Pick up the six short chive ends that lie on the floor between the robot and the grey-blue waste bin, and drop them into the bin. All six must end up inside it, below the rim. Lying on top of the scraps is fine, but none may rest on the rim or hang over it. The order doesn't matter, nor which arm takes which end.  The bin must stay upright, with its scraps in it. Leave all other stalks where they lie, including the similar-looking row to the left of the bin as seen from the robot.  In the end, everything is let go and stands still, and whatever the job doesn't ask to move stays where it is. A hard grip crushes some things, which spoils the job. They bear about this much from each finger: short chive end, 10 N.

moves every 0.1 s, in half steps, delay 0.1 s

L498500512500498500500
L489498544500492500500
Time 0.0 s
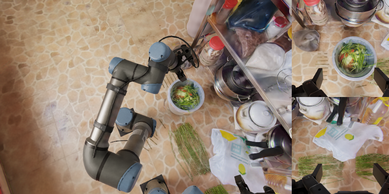C572 R609709213542589519541500409087 L544707354545587519542498409087

L474496593500482500500
L453494643500470500500
L426496685500462500500
L393500717503454499500
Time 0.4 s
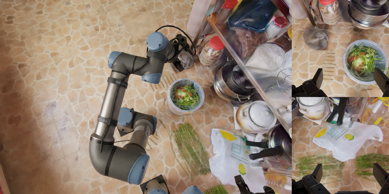C572 R609709213542589519541500409087 L537706376541588525555498417087

L350506737503450499500
L305514744503444499500
L359510658500464500500
L332518649500462500500
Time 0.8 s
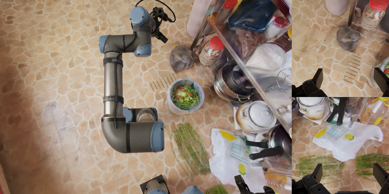C572 R609709213542589519541500409087 L507708417531587538579499438087

L281526654500456500500
L302524636500460500500
L285528610500460500500
L247538596502456501500
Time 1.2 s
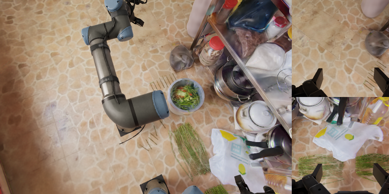C572 R609709213542589519541500409087 L478712437523587543589499455087

L269534585502460501500
L271538555500464500500
L249542534500462500500
L275540527500466500500
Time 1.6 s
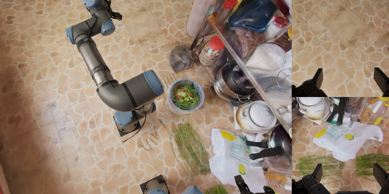C572 R609709213542589519541500409087 L436719451511587548598499478087

L299540504502470501500
L300540491502470501500
L251552475502462501500
L317540473500472500500
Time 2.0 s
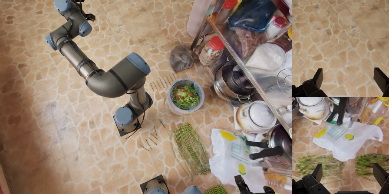C572 R609709213542589519541500409087 L394727452500587550600500500087

L387526477500484500500
L448510490500494500500
L488502498
hold
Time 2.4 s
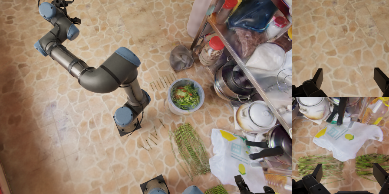C572 R609709213542589519541500409087 L375731448495587549600500510087

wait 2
R500502504
R498508517501502503500
R494518536503502506500
R488530555506504510500
R483540573508506511500
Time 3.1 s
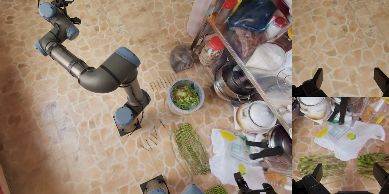C572 R609710217540589520540502409087 L375731448495587549600500510087

R475548587508508514500
R468556601508508518500
R457564608507510520500
R443570617506510522500
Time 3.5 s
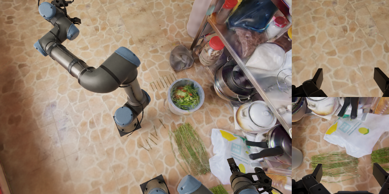C572 R604719232533592523535510407087 L375731448495587549600500510087

R428576618506512522500
R417580619505514523500
R403584615501516523500
R392586610498516524500
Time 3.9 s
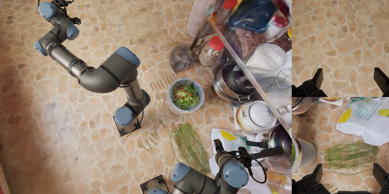C572 R589735256520595523524518405087 L375731448495587550600500510087

R379586600496516523500
R371586589495518522500
R365586576491518520500
R363586562490518518500
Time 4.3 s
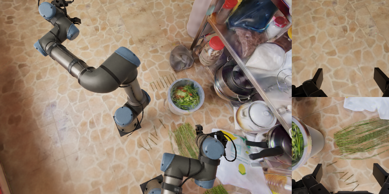C572 R566750273509598519511518402087 L375731448495587550600500510087

R364584549490518515500
R366578536489518512500
R371574523487518511500
R378570511487518507500
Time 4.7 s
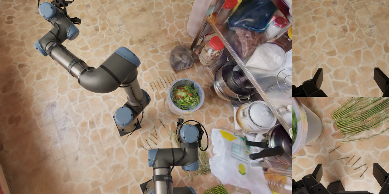C572 R542765280502599511498511401087 L375731448495587550600500510087

R389564503488516505500
R399556497489514503500
R414550491489512503500
R427542487490512501500
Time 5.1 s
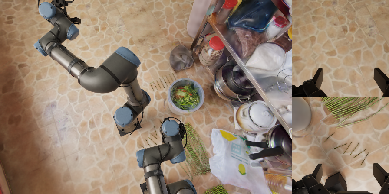C572 R525774280500600505490505401087 L375731448495587550600500510087

R442534489493508501500
R457524490496506500500
R473516495
R489508496
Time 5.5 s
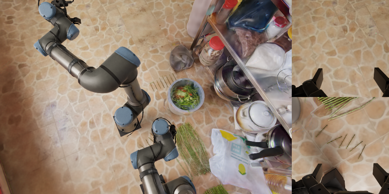C572 R515780278500600500485500401087 L375731448495587550600500510087

R497502501
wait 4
R497506501
R494520506500504500500
R491544513500510500500
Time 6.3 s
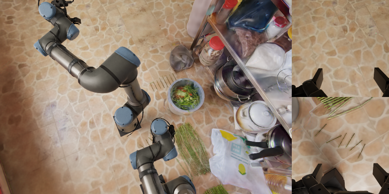C572 R514782279500600500484500401087 L375731448495587550600500510087

R488568518500514500500
R485590519500518500500
R484604516500520500500
R485616510498524499500
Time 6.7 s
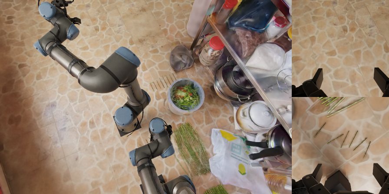C572 R512794282500600500475500403087 L375731448495587550600500510087

R488622500498526499500
R491626491500528500500
R496622482500526500500
R501616473500526500500
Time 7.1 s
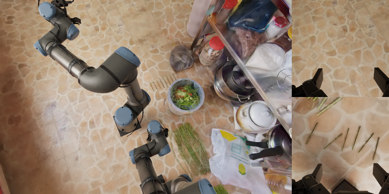C572 R510818282500600500458500409087 L375731448495587550600500510087

R505606466498526499500
R508596461500526500500
R509580459500524500500
R510566460500520500500
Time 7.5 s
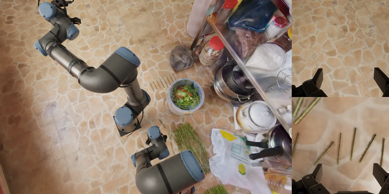C572 R511834276500600500445500416087 L375731448495587550600500510087

R510550465500516500500
R509536471500512500500
R506522481500508500500
R502510492
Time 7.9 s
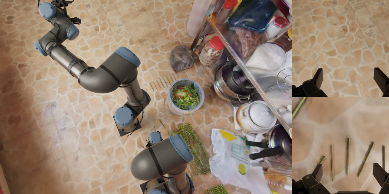C572 R512843270500600500437500422087 L375731448495587550600500510087

hold
hold
hold
hold
R500502500500500500460
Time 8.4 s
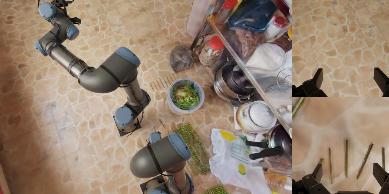C572 R512844270500600500436500423087 L375731448495587550600500510087

R500502500500500500460
R500504500500500500460
R500504500500500500460
R500506500500500500460
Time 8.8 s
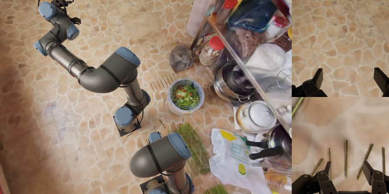C572 R512844270500600500436500423053 L375731448495587550600500510087

R498504499500500500469
R498504499500500500477
R498504499500500500492
R500504500
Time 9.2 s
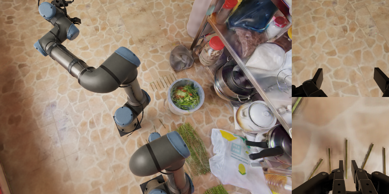C572 R512845270500600500436500423016 L375731448495587550600500510087

hold
hold
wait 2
R500508500
R500516500
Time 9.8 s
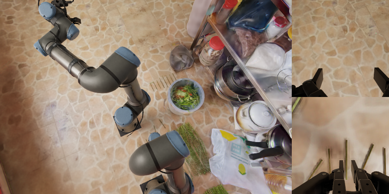C572 R512845270500600500436500423016 L375731448495587550600500510087

R500516500
R500512500
R500510500
R500512500
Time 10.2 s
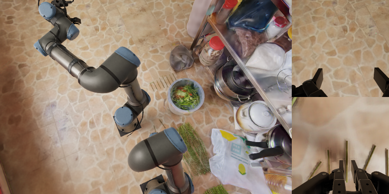C572 R512848270500600500436500423016 L375731448495587550600500510087

R500510500
R500508500
R500506500
R500502500500498500489
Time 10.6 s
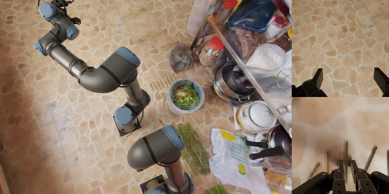C572 R512850270500600500436500423016 L375731448495587550600500510087

R500500500500498500489
R500500500500500500489
hold
hold
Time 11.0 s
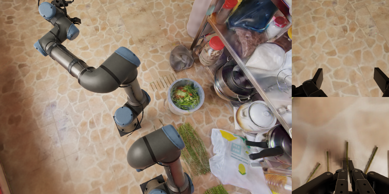C572 R512850270500600500437500423005 L375731448495587550600500510087

hold
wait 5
R500488500
R500476500
R500466500
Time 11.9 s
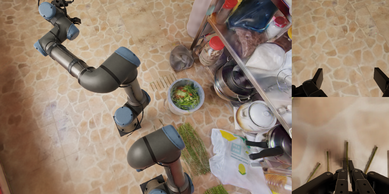C572 R512848270500600500436500423005 L375731448495587550600500510087

R500466500
R500478500
R500490500
hold
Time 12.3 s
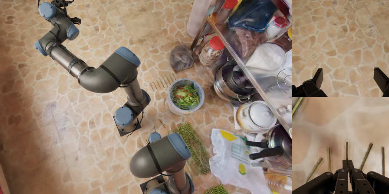C572 R512844270500600500436500423005 L375731448495587550600500510087

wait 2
R503498504
R501494519
R503484540
R504472564
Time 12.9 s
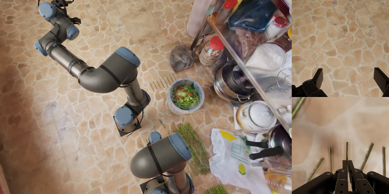C572 R512843272500600500436500423005 L375731448495587550600500510087

R508458582
R514442595
R523424604
R535402606
